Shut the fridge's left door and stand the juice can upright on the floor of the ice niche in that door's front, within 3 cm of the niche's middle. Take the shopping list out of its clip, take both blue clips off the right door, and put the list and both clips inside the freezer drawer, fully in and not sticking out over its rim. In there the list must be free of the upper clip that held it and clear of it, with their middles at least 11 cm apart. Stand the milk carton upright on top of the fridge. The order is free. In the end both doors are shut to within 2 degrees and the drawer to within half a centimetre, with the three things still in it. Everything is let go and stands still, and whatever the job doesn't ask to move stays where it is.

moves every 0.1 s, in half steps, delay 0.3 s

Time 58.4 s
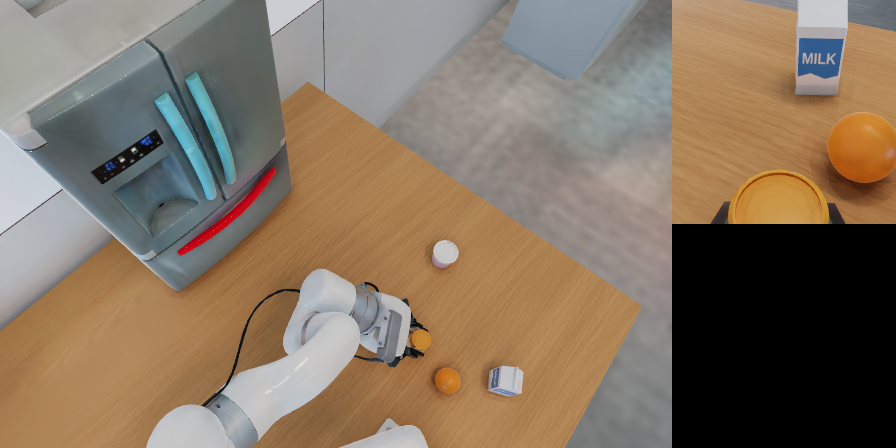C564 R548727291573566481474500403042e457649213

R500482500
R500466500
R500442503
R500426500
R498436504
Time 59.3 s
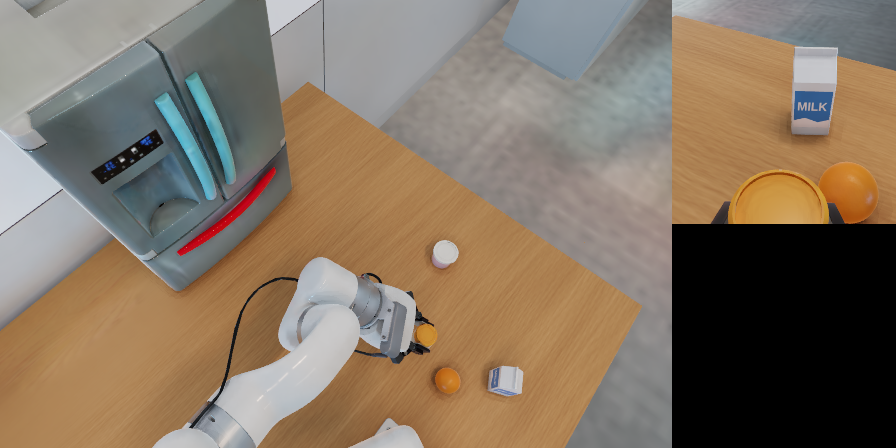C564 R548710291573566480474499403042e459646208

hold
R475488509500484500490
R454476518500468500490
R444472521500462500490
R448474517500464500490
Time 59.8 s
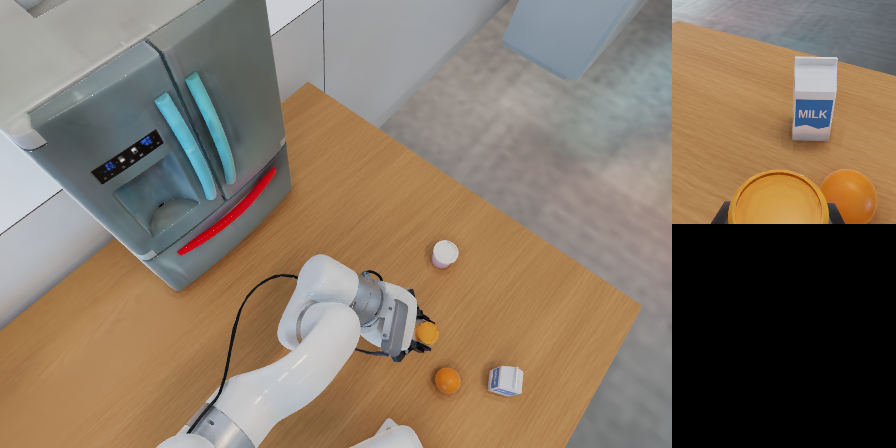C564 R546709292574566484479499402042e460646203

R447474519503464500490
R447474519503464500490
R445474517500464500490
R445474517500464500490
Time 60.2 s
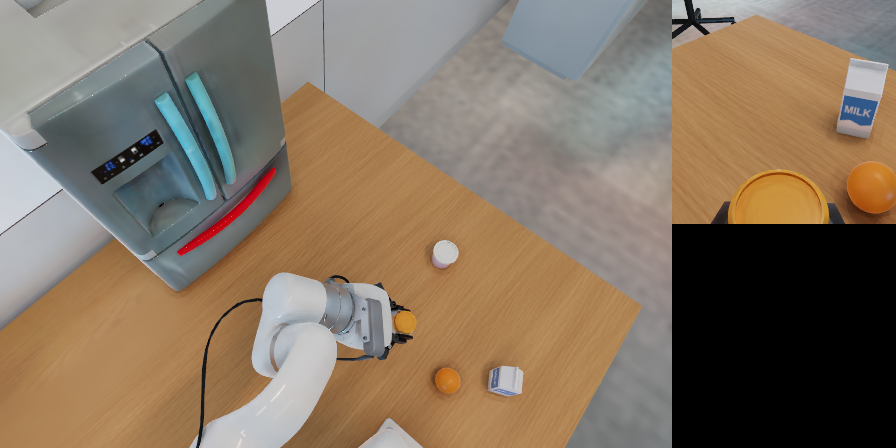C564 R534703296575566506508500400042e466645189

R447474519501464501490
R447474519501464501490
R445474517500464500490
R445474517500464500490
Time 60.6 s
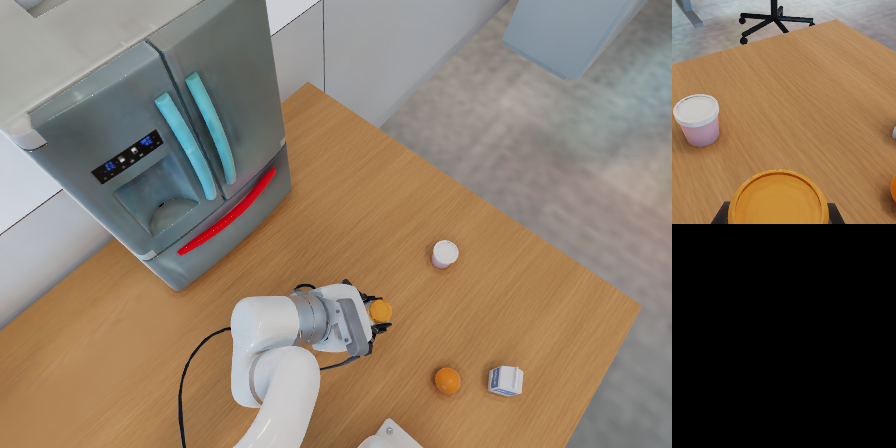C564 R522698301571565527536500407042e473644178

R445474517500464503490
R447476516500464503490
R447476516501466501490
R447476516500466500490
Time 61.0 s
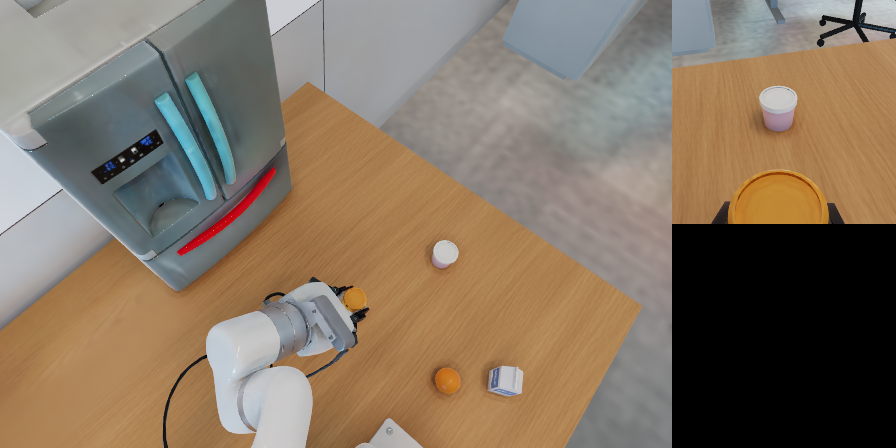C564 R510692305560565546561500420041e481642170

R445476517499464501490
R445476517499464501490
R445478517500464503490
R445478517500464503490
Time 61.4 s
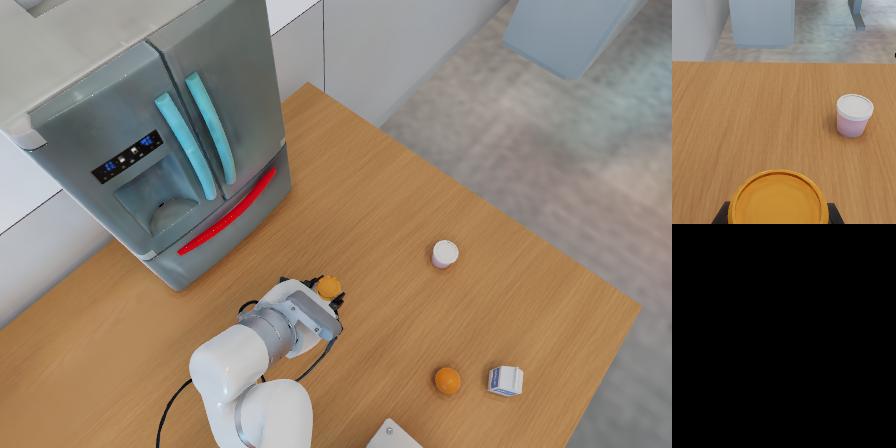C564 R497686309546565561580499440041e488638167

R448478514499466501490
R447478516499466501490
R443478517499464501490
R444478516497464503490
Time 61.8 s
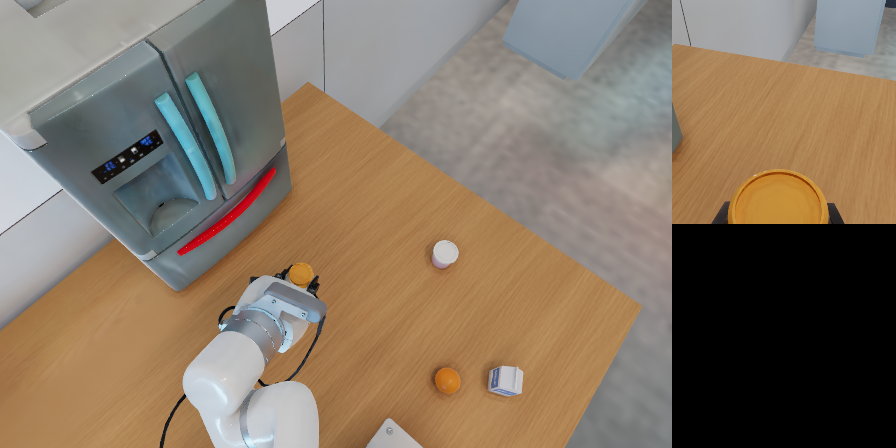C564 R485681313527565571594499465041e494629168

R448480514497468503490
R458484514497474503490
R466488510499478501490
R483494505500490503490
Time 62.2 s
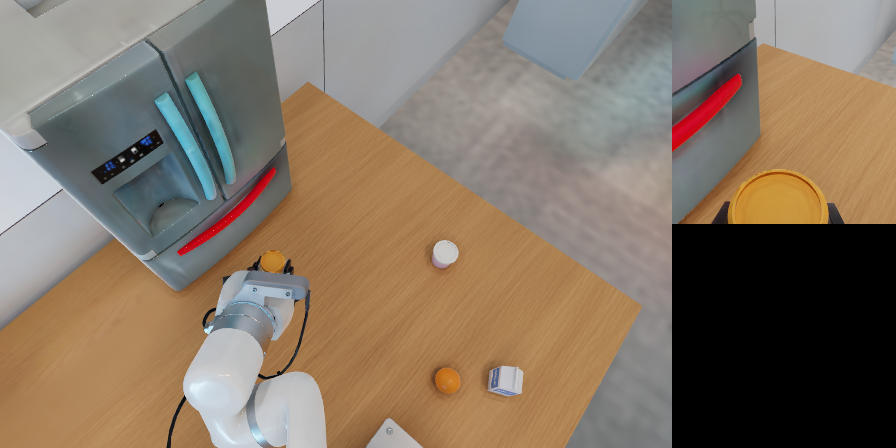C564 R473675317507565576600499492041e500619172

R486496505499492501490
R481492506499488501490
R483492505499490501490
R487496504499492501490
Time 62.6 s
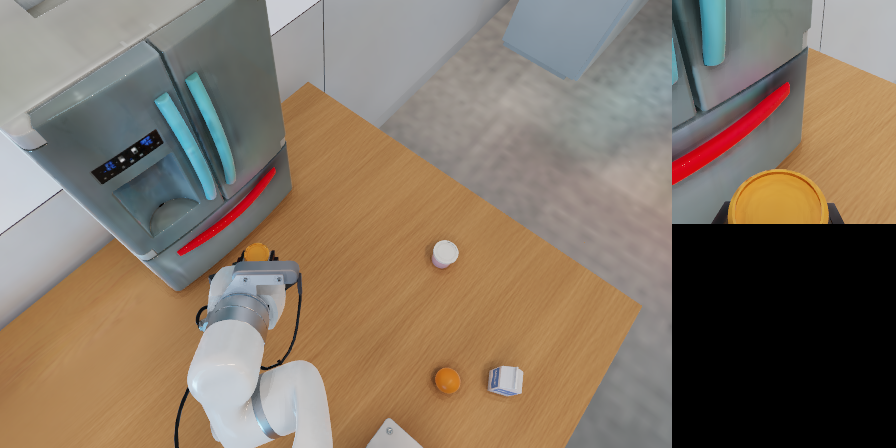C564 R468673318497565576600499505041e504612177

R487496504501492501490
R490496504500494500490
R491498502497494500490
R489496502499494501490
